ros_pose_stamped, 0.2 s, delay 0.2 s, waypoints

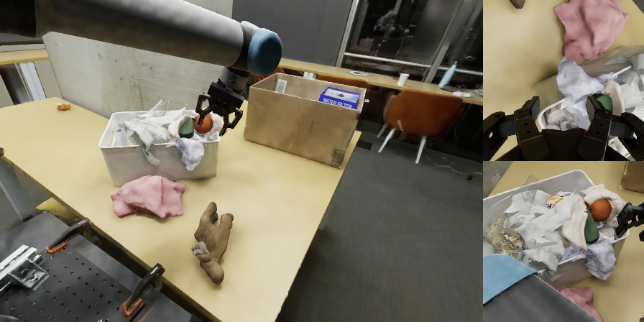R 633 1 231, -10 36 -93, -44 82 37, 59. Camera 94 -417 549, 73 41 -54, 53 -85 7
pose: {position: {x: 0.6333, y: 0.0011, z: 0.2310}, orientation: {x: 0.232, y: -0.954, z: -0.189, w: 0.009}}
gripper: {position: 0.0589}

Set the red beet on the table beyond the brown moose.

pose: {position: {x: 0.6517, y: 0.0626, z: 0.2454}, orientation: {x: 0.196, y: -0.962, z: -0.186, w: 0.038}}
gripper: {position: 0.0590}
